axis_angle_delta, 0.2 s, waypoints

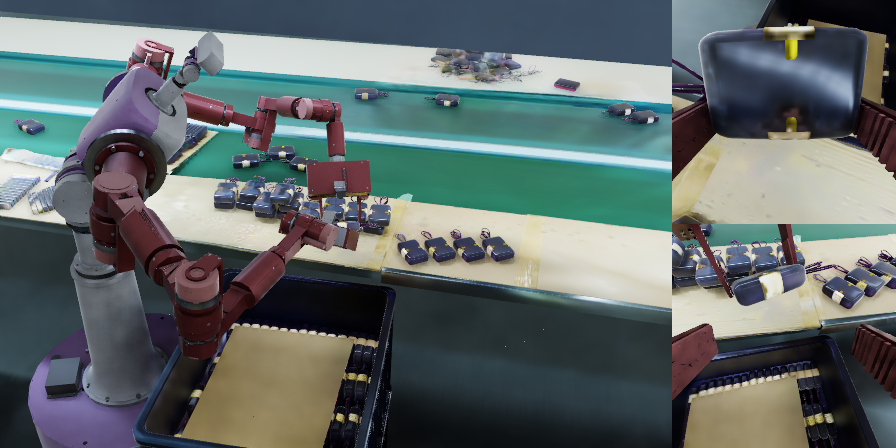R 459 -197 155, 39 67 -63, 87 -50 1, 92. L 492 -78 113, -3 -66 -75, -100 4 0, 87. Camera 266 -1612 1173, 11 82 -56, 99 -14 0

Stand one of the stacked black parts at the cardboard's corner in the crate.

right position: -2.1 1.4 0.1; rotation: -0.07 0.11 0.99 7.6
left position: -2.1 -2.8 0.2; rotation: -0.38 0.10 -0.92 18.2; gripper: 4.6
